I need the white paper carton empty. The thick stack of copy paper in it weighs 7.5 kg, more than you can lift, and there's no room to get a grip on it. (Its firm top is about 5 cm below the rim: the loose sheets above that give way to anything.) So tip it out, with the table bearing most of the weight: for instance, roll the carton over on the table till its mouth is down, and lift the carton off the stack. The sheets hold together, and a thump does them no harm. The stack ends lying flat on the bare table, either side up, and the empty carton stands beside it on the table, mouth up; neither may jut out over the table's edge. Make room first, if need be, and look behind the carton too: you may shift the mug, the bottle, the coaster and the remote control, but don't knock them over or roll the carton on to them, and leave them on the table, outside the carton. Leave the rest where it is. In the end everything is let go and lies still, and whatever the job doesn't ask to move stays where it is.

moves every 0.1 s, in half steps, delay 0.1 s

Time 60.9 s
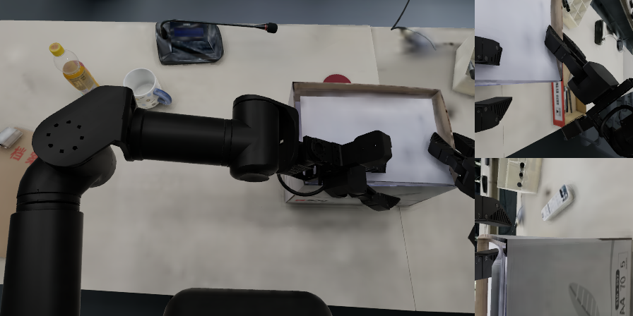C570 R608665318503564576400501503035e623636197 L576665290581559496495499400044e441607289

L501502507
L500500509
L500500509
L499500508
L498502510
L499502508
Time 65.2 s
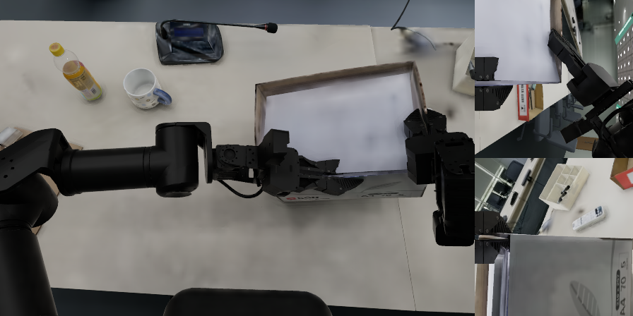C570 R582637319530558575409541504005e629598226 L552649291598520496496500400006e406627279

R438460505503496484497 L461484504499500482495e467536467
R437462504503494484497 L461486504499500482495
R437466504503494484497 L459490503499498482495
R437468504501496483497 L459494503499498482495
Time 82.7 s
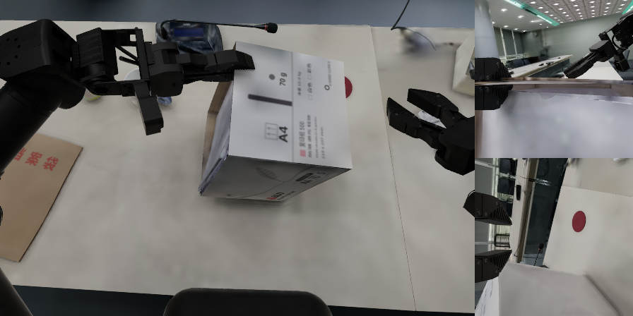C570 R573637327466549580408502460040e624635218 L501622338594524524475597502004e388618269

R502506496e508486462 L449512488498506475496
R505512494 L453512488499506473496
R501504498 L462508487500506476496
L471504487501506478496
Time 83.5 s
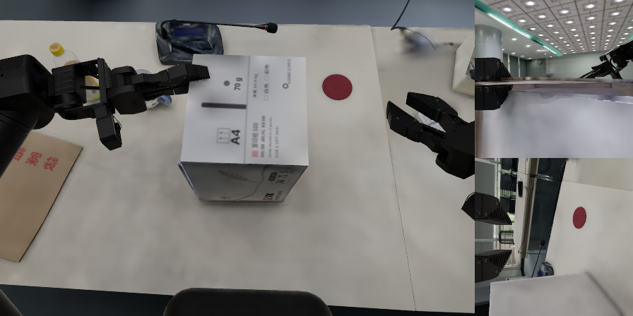C570 R573638326463547580409500458040e625635211 L481630339597502524498600501004e383625261

L509482484501506492496e507514503
L509482484502506490496e507514503
L506488487501504492496
Re507486494 L507494490500504496496
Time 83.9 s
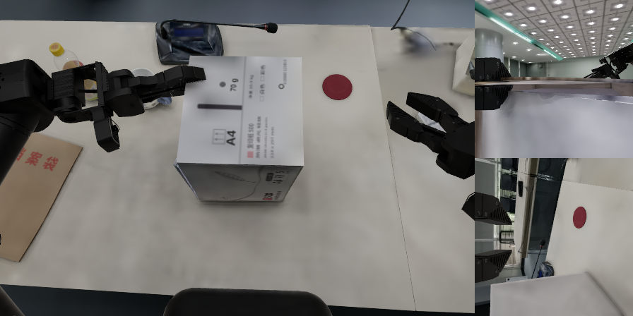C570 R573638326463547580409500458040e625635211 L480631339597499524501600501004e383627261

Re507484494 L506498492
L503502493498502499496
L502508495
L502512495499502502496
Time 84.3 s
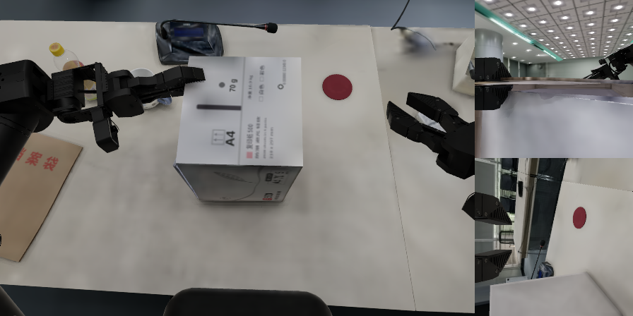C570 R574638326463547580409500458040e625633210 L479631339597499524501600501004e383627261

L501514494
L502512496
L503512497
L503512497
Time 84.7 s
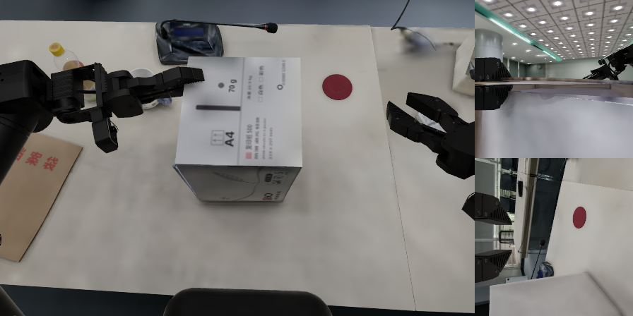C570 R573638326463547580409500458040e625633210 L479631339597499523501600501004e383627261

L503512497
L503512497
L503512497
L503512497
L503512497
L503512497
L503512497
L503512497
L503512497
L503512497
R493498501e502496505 L503512497
R475494506502496501500e503490512 L503512497
R450490513504490500500e505484522 L503512497
R430486514505486498500e508478532 L503512497
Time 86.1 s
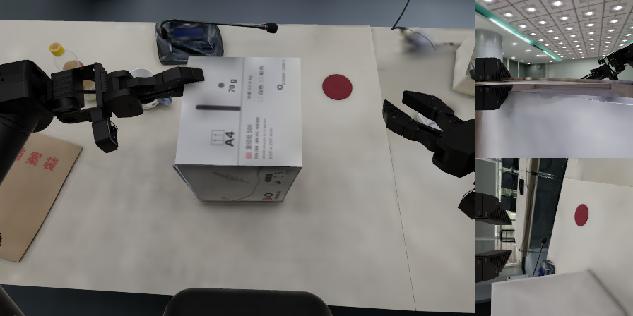C570 R570637327461546580410500456040e626631212 L479631339597498523501600501004e383627261

R415484512505484498500e509470539 L503512497
R406484508507484499500e509464539 L503512497
R404490503505484498500e510458537 L503512497
R409500498503486497500e510450537 L503512497
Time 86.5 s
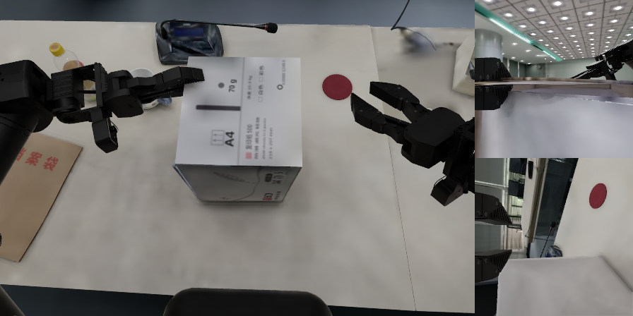C570 R553634329453542578415503447040e628625218 L479631339597498523501600501004e383627261

R421506495502490496500e508444530 L503512497
R436514491499494497500e507442523 L503512497
R456518491497500497500e506442516 L503512497
R475524491495504498500e506442507 L503512497
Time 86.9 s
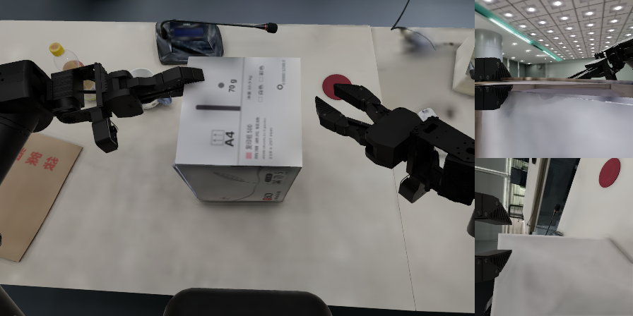C570 R537635328449542575418504443040e629614224 L479631339597498523501600501004e383627261

R493524492496508498500e503444497 L503512497
R511526496496514500500e502450490 L503512497
R520530496494514499500e501456487 L503512497
R531524499494516499500e502466486 L503512497
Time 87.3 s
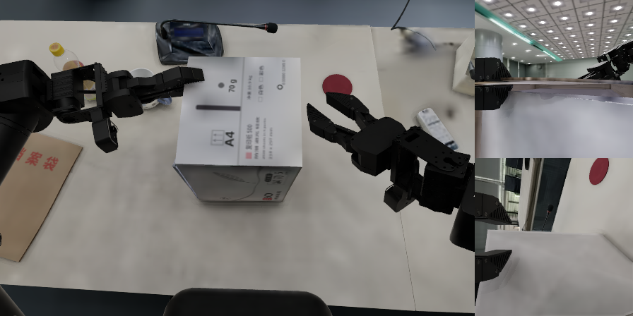C570 R536640327455545577414502448040e630603223 L479631339597498523501600501004e383627261

R529516500496514500500e500474485 L503512497
R524514500496512500500e501480487 L503512497
R517508501498508499500e500488491 L503512497
R507504499e500496496 L503512497
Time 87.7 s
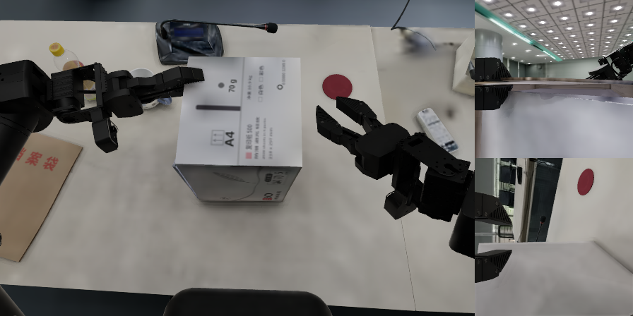C570 R541643327462547580410500457040e630598221 L479631339597498523501600501004e383627261

L503512497
L503512497
L503512497
L503512497
